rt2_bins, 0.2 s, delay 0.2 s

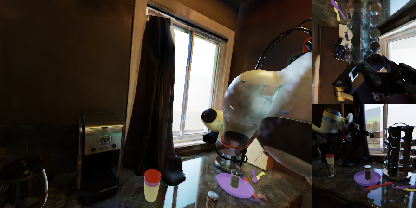R 501 -202 290, 30 -87 -39, 94 33 0, 45. Camera 38 563 501, 87 -49 -8, -48 -87 9

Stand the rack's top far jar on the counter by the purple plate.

0 125 131 127 135 131 129 239
